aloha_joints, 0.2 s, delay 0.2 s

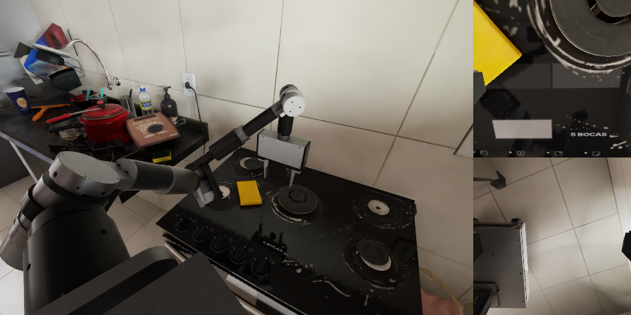R joints 137 -66 -90 -107 36 150 15, 463 -416 104, 4 1 -100, 1 -100 -1, 82. L joints -135 -68 118 -104 -46 130 -61, 595 430 137, 3 2 -100, 34 -94 -1, 82. Torso joints 553. Base. Head 51 34. Camera 112 57 623, 52 64 -56, 78 -63 1
[-2.362, -1.179, 2.065, -1.820, -0.810, 2.261, -1.072, 1.00, 2.394, -1.155, -1.576, -1.868, 0.633, 2.610, 0.256, 1.00, 0.553, 0.000, 0.000, 0.000, 0.890, 0.594]

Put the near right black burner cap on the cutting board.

[-2.431, -1.382, 2.209, -1.649, -0.729, 2.194, -1.158, 1.00, 2.394, -1.155, -1.576, -1.868, 0.633, 2.610, 0.256, 1.00, 0.553, 0.000, 0.000, 0.000, 0.888, 0.592]
